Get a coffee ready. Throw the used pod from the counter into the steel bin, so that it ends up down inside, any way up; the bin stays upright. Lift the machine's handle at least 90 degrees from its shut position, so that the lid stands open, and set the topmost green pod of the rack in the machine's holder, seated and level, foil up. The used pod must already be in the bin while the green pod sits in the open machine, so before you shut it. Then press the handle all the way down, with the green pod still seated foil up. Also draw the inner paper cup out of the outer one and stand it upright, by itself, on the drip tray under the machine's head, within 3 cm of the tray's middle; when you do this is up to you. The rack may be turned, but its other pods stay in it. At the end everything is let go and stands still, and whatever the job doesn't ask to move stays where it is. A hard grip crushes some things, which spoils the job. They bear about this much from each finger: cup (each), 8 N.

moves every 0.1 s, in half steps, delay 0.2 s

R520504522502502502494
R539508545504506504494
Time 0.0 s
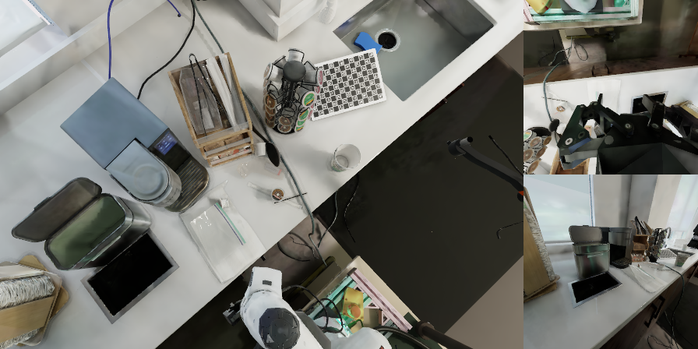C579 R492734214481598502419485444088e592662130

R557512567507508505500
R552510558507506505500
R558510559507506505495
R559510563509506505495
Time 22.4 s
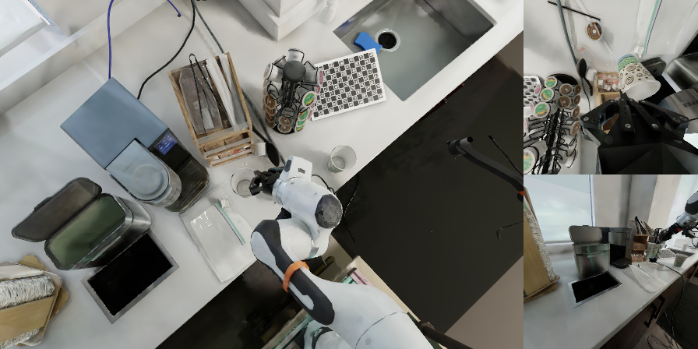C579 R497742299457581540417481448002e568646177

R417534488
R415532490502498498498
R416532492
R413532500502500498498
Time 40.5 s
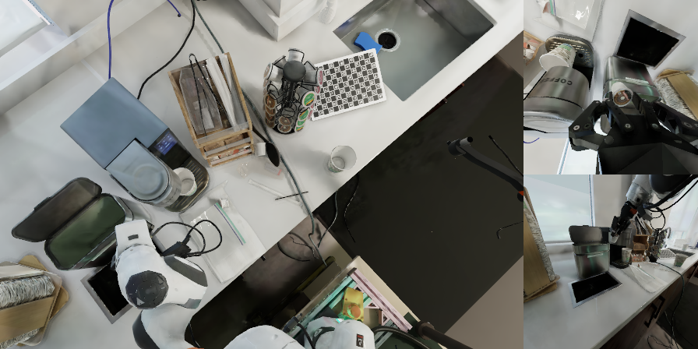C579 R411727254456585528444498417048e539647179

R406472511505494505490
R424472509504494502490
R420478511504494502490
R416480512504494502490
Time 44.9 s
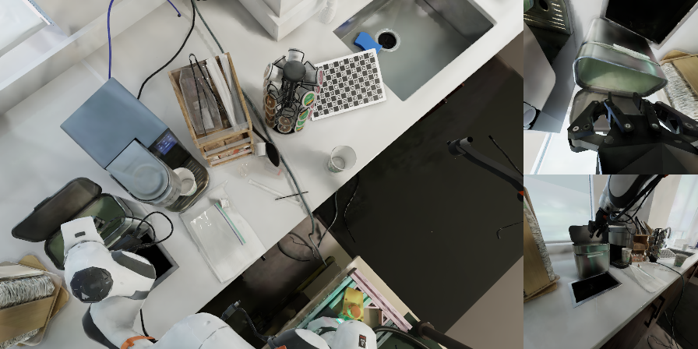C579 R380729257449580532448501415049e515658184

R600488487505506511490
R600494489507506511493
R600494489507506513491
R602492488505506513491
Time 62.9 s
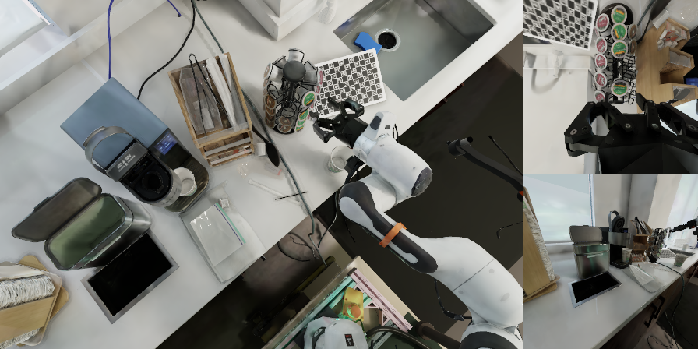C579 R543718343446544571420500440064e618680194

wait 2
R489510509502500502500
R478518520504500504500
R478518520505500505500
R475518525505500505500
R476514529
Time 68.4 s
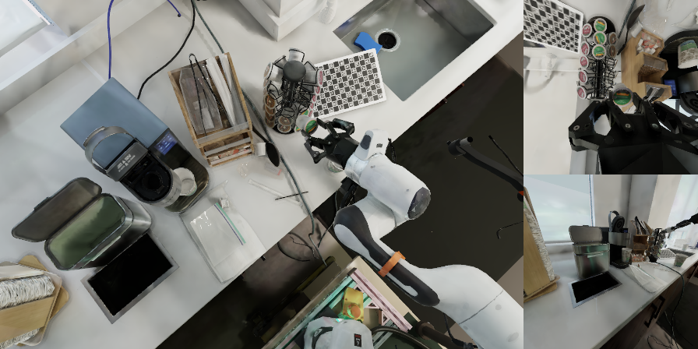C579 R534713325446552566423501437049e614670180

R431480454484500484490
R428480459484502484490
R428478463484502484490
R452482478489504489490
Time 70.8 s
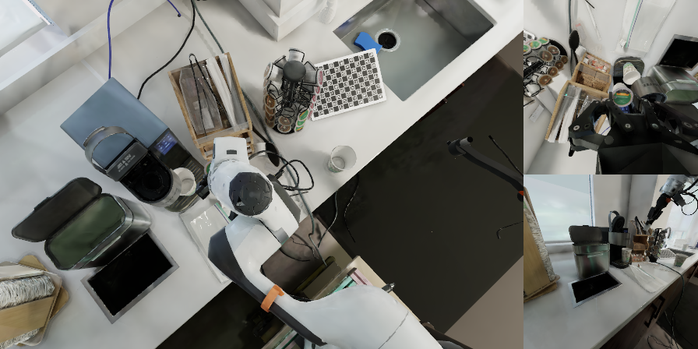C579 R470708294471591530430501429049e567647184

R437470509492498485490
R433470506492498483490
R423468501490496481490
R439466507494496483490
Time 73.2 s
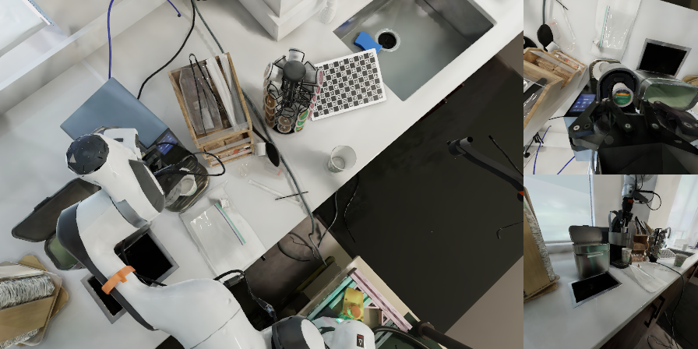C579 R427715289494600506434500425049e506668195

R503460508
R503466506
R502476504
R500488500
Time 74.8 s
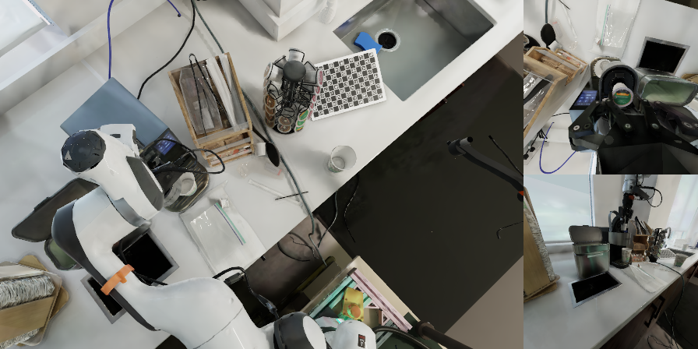C579 R427710290493599507433500426049e507668196

hold
hold
hold
hold
hold
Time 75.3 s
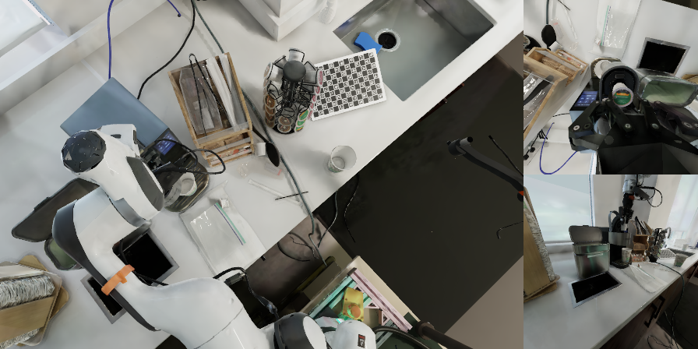C579 R427710290493600507433501426049e507668196

hold
R498500504
R498500504
R498514504
R498528504502502498490
R498544502
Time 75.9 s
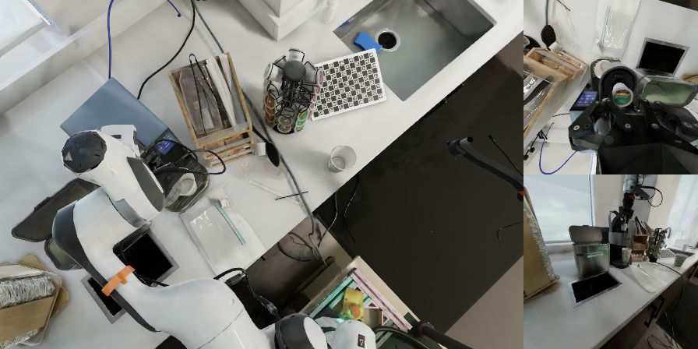C579 R427710290493600507433500425049e507667195

R500548500
R500544498
R504536498
R504526498
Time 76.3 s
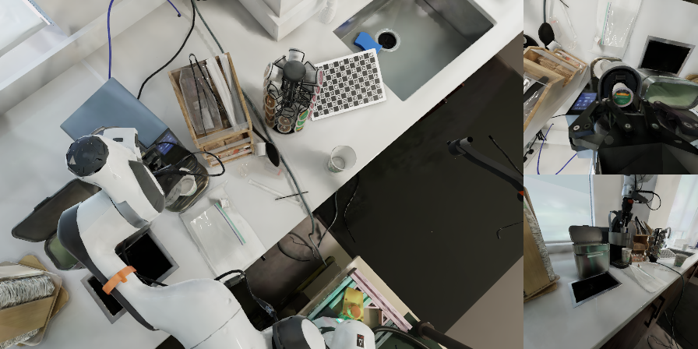C579 R427716290494600508433502426049e506667194

R506516499
R506512499
R504512500
R504514500
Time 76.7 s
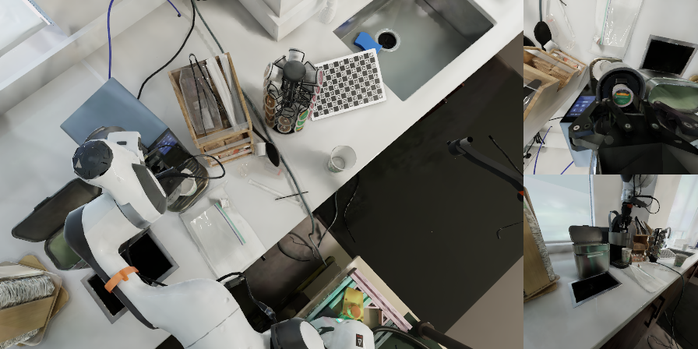C579 R427721290494600508433502426049e506667193

R504512500
R504508500
R504504500
R504500502500500500514
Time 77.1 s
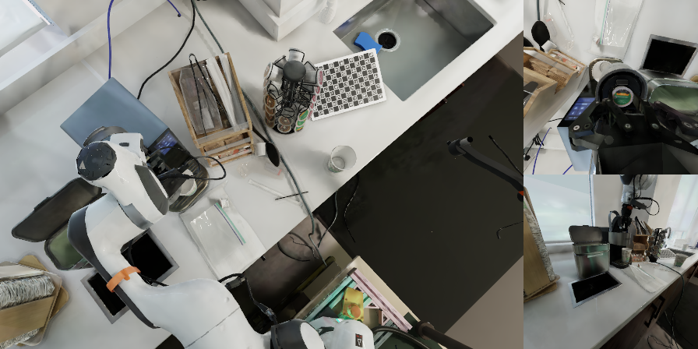C579 R427723290494600508433502426049e506667192

R504498502502500500511
R504496502502500500511
R504496502500500500506
R504496502
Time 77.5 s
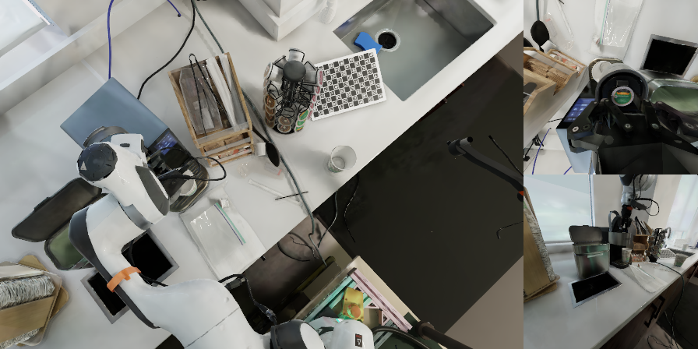C579 R427724290494600508433502426057e506667192

R504498502
R504498502
hold
hold
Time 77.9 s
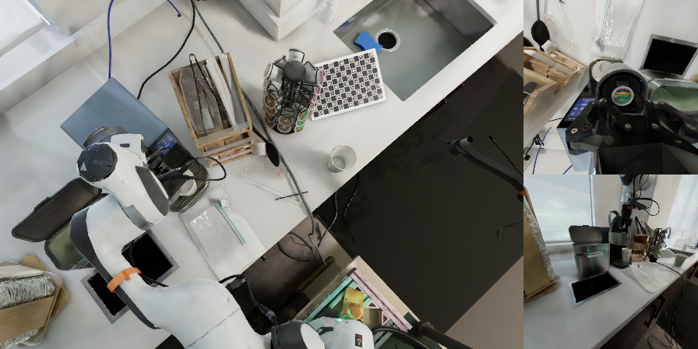C579 R427724290494599508433502426060e507666192

hold
hold
hold
hold
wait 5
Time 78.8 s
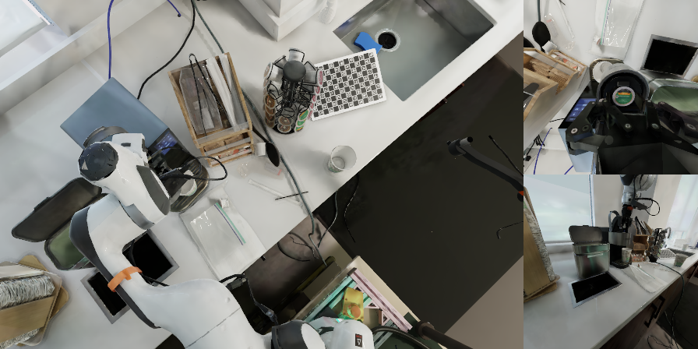C579 R428724290494600508432502426060e507666192

hold
R498468498
R501438494502498502500
R505402493509498511485
R509380491516500518485
R518362484523500527467
R521356478528500533476
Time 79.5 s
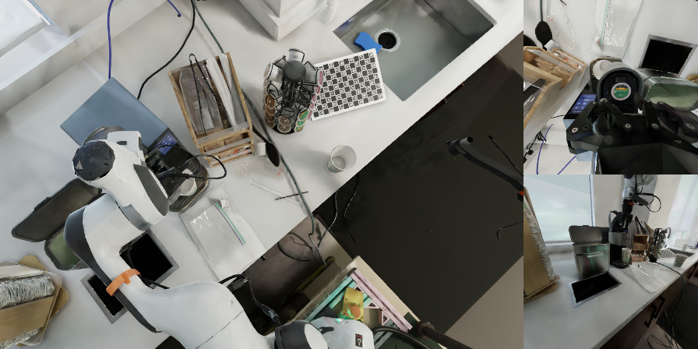C579 R427715290492599510433502426053e509664192

R513370477528500539460
R507386477527500541462
R482418500526500539471
R458440517524498537481
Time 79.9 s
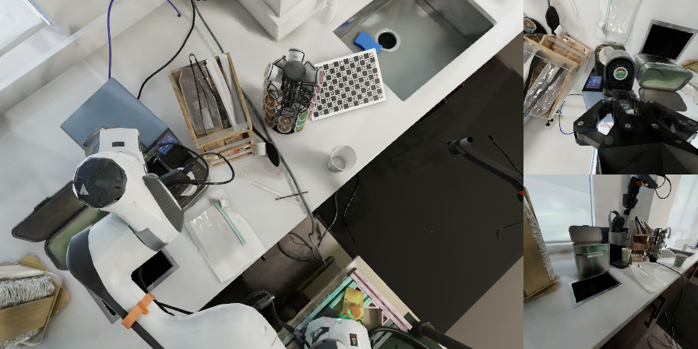C579 R429690290477594526433504426024e521655186

R437470539521498531490
R425488554519500524500
R416496561520500522500
R413500572520500518500
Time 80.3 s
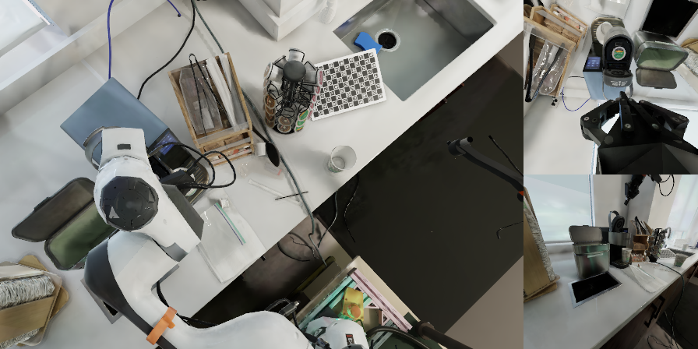C579 R425678293460584536433499426000e530651184

R412498580520500514500
R423498574517500510500
R425502574513500506500
R423506572512500503500
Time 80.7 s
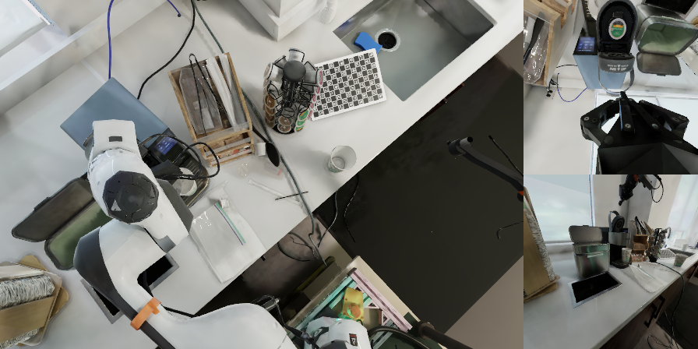C579 R414677301451577541433497426000e523654186

R421510571510500501500
R421516569508500499500
R426524564506500497500
R433530557504500496500
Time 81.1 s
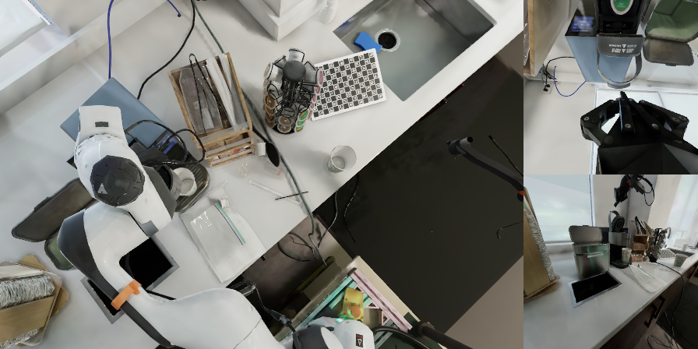C579 R406677309448574544433497426000e513662192

R449524542
R461530528
R470532517
R475532507
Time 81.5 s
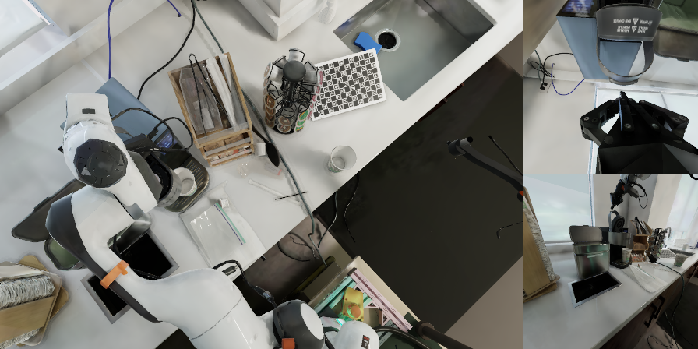C579 R399681316449574544433499425000e506671201

R479522506
R483520506
R483520506
R483524506
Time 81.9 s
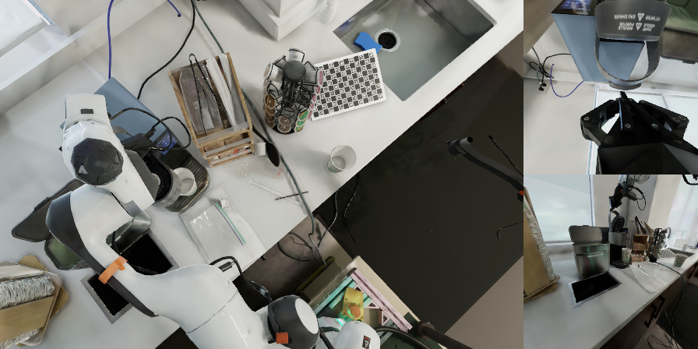C579 R398685317451575544434500425000e504674203

R483528506
R485532506
R485530504
R486522502
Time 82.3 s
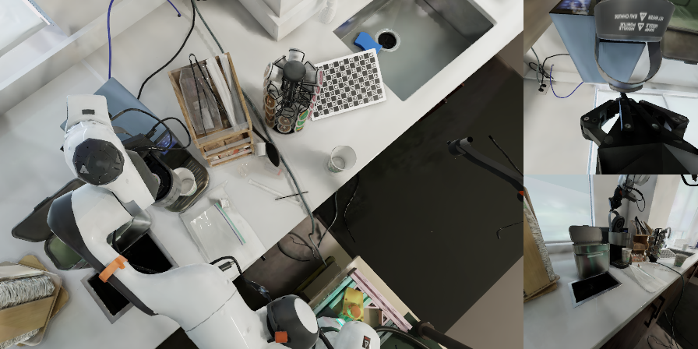C579 R397686318451575544433500426000e504674202

R486516500
R486512500
R486510500
R488510501
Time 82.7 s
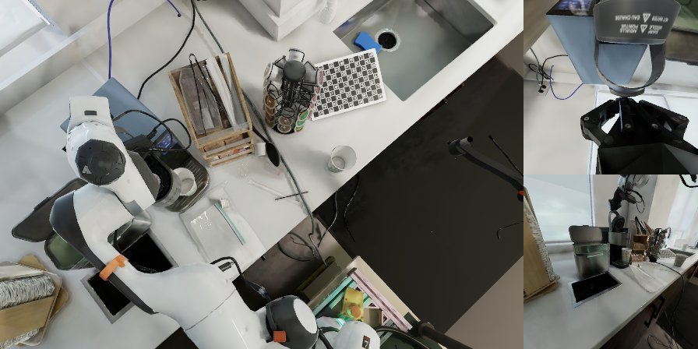C579 R397688318451575544433500426000e504674202

R490510501
R494508501
R498504502
hold
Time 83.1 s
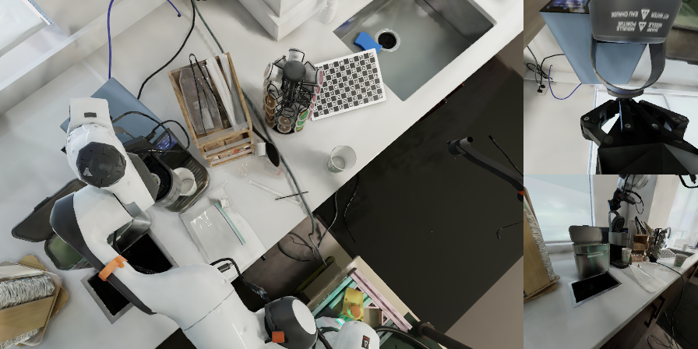C579 R396689318450574545433499426000e504674202

hold
hold
R513496491
R524490481
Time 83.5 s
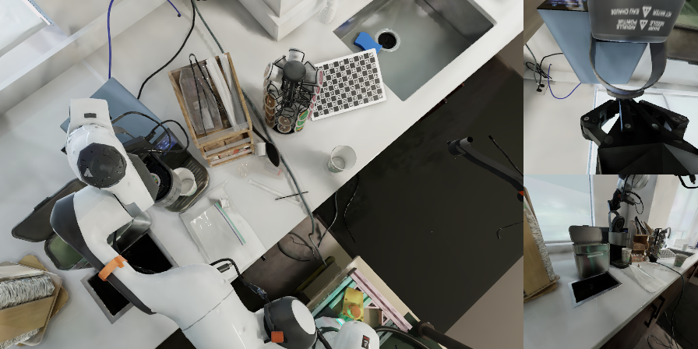C579 R395690318449573545433499426000e503674201

R534486470
R543482459
R550480453
R554480450
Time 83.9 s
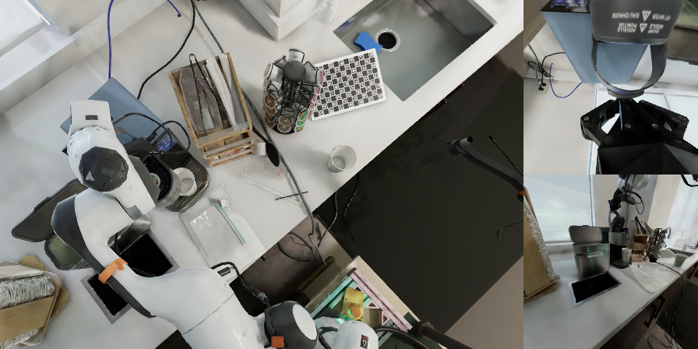C579 R397689317449573546433500426000e504672199

R563488443
R568494435
R575500430
R579506425
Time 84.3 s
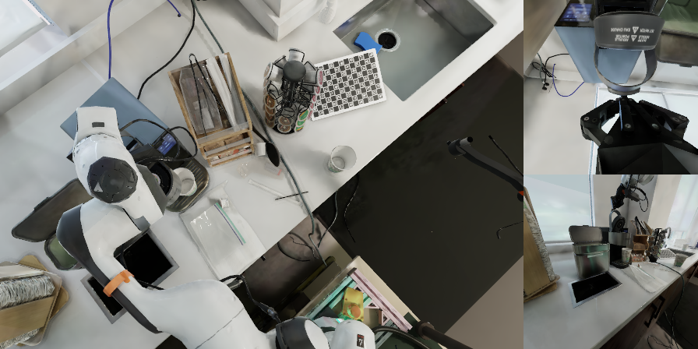C579 R402685313449572547432500426000e509665193

R586514419494498499500
R589522414494498499500
R571522428492498501500
R567532423490498501500
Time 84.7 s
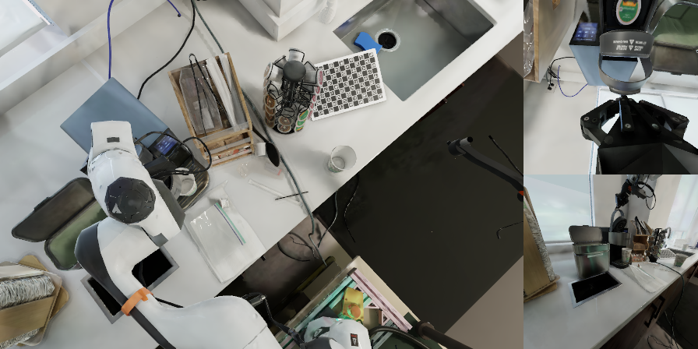C579 R411684306450572548432503426000e520656186

R569536423488498499500
R554530436490498499500
R556532434490498499500
R560532432490498499500
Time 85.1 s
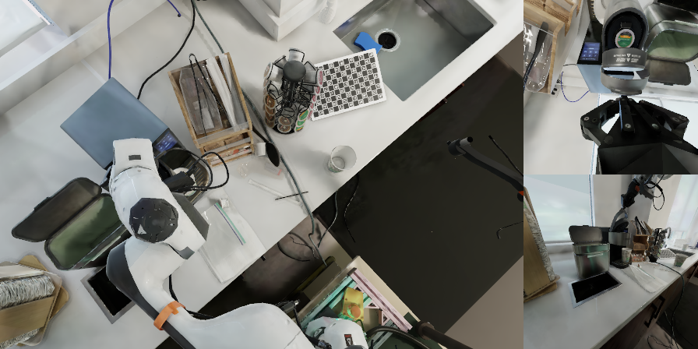C579 R421688298452574547433503426000e533649183

R549524445492500499500
R549530441492498499500
R551536440492498499500
R540528450494500499500
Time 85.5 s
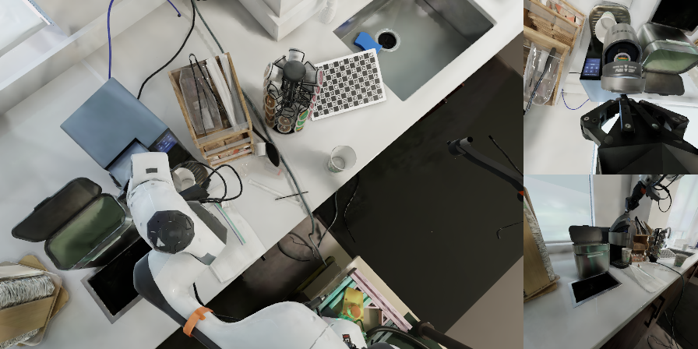C579 R428694291454577544433502426000e545647183

R542534452494500501500
R541538456494502499500
R536530466
R529528473
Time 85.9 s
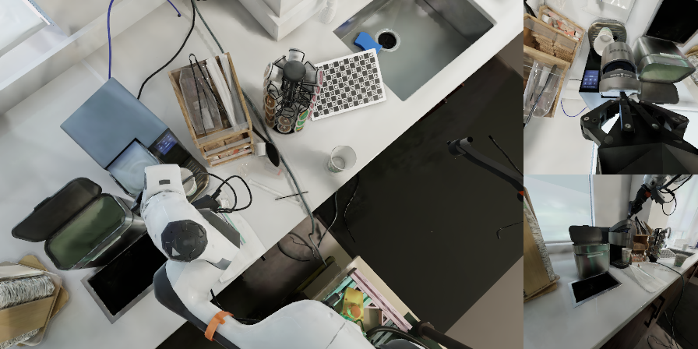C579 R433701285455580540434501425000e553646184

R522526480500502500500
R518516486
R515516490
R515514492500502500500
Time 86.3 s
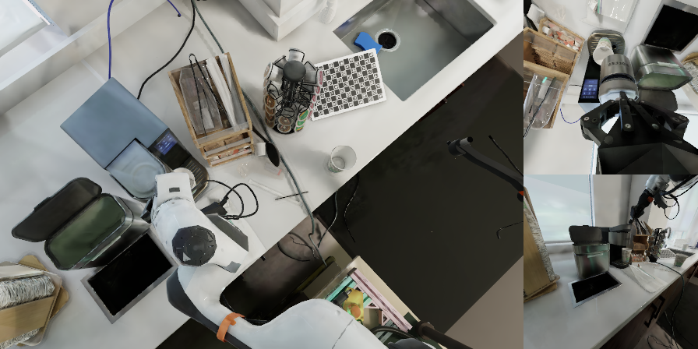C579 R437708281456581539434500425000e557646184

R515514492
R513506493
R513502495
R513502495
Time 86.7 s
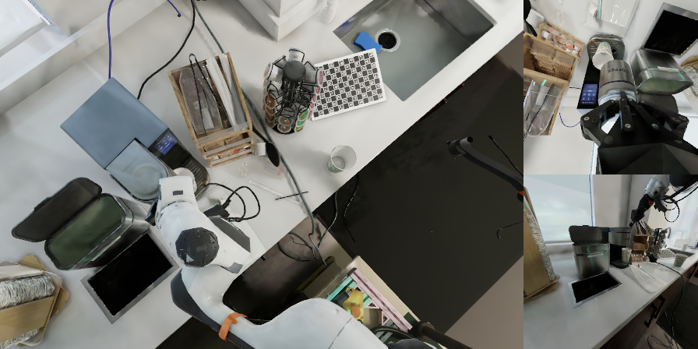C579 R438712280457582538434500425000e558646184

R513504495
R515510494500504500500
R517516492
R517516492
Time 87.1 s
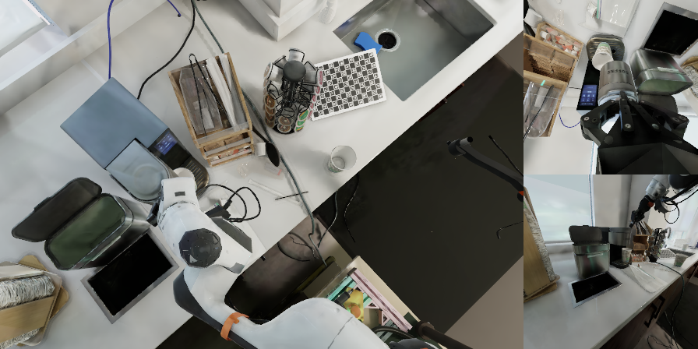C579 R438713280456581538434499425000e558646184

R517518492
R517518492
R517518492498504496500
R517518492499504494500
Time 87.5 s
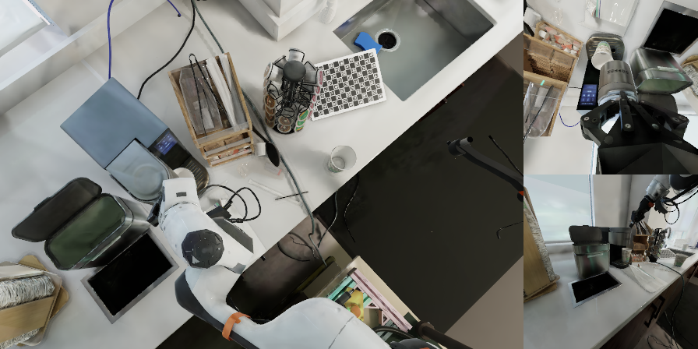C579 R438713280455581538434499425000e559646184

R515518492499504494500
R515516494496502496500
R515516494496502496500
R515516494496502496500
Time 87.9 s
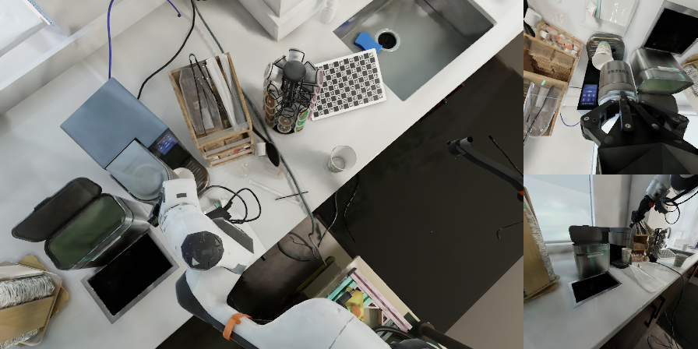C579 R438713280455581539434499425000e559646184

R513516493
R513516495
R511516495
R511516495
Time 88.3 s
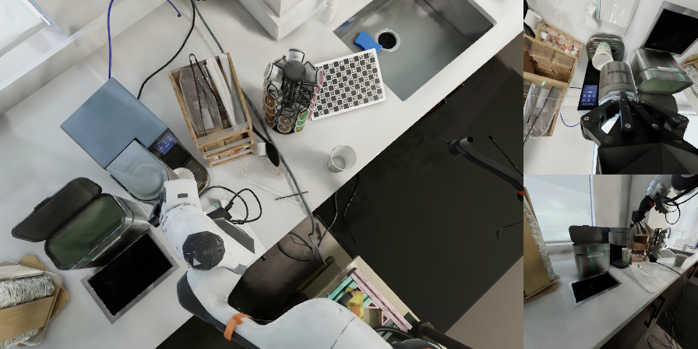C579 R438713279455581539433499425000e560646184

R511516495
R511516495
R511516495
R511516495
R511516495
R511516495
R511516495
R522492486
R531468477
R551454460498502496540
R558436452500500500540
R562430449500500502540
R549442461500500504532
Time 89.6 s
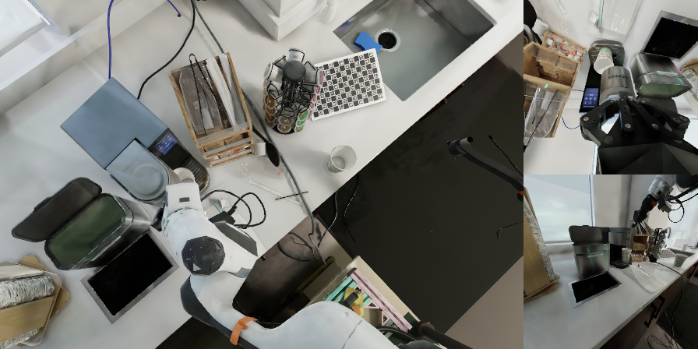C579 R442713276459583538433501426007e564646183

R544450465500500504540
R540460470500500504540
R535464474502502502540
R531464477502502502540
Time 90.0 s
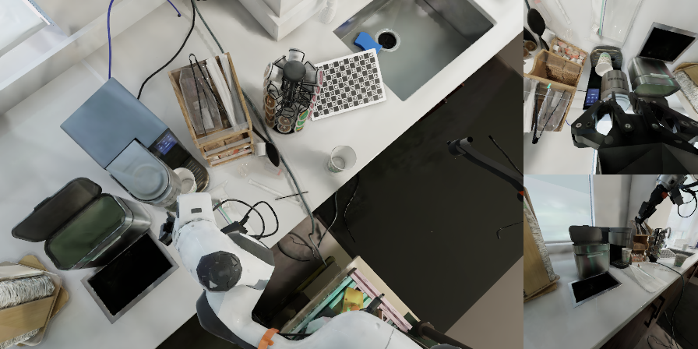C579 R449707270458583537434500425042e575648181

R526466481502502502533
R524468485502502502524
R521468488502502502515
R521470490502502500507
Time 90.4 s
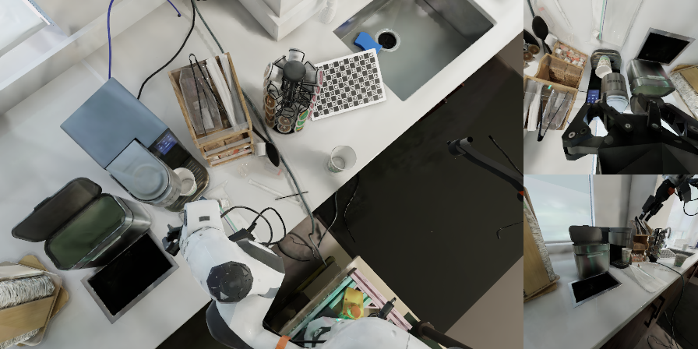C579 R453705266457583537434500425077e580649179

R519470492
R519470494
R514472498
R510474501
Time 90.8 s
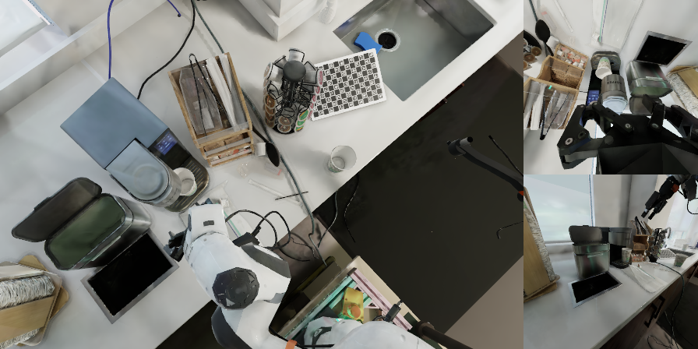C579 R455703264458583537434500425088e584650178

R508476503
R505478505
R505478507
R505478507
